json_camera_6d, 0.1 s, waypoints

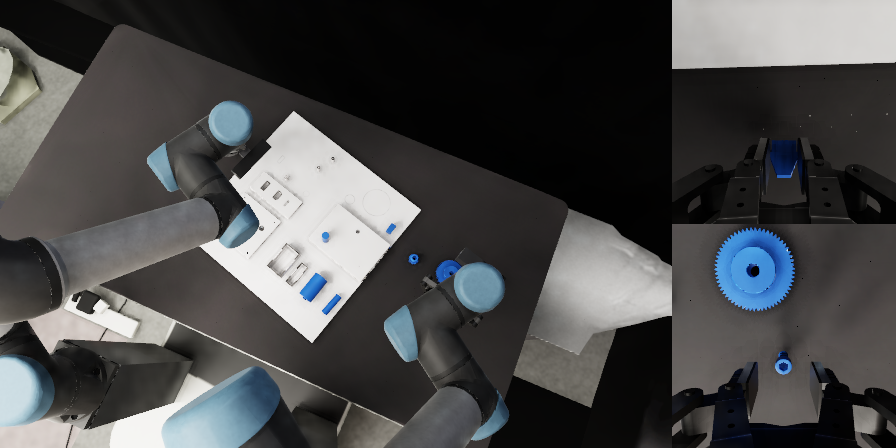R 222 166 1064, 0 25 97, 77 62 -16, 36. L -254 -176 1163, -26 0 96, -66 73 -18, 19. Camera 1130, 0 -24 -97
{"right": {"position": [0.222, 0.166, 1.064], "rotation": [0.638, -0.746, 0.189, 0.770, 0.618, -0.160], "gripper": 0.036}, "left": {"position": [-0.254, -0.176, 1.163], "rotation": [0.701, 0.687, 0.191, -0.663, 0.727, -0.181], "gripper": 0.019}}

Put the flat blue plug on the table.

{"right": {"position": [0.222, 0.166, 1.064], "rotation": [0.639, -0.743, 0.198, 0.769, 0.621, -0.151], "gripper": 0.036}, "left": {"position": [-0.260, -0.173, 1.171], "rotation": [0.621, 0.671, 0.405, -0.662, 0.726, -0.186], "gripper": 0.000}}
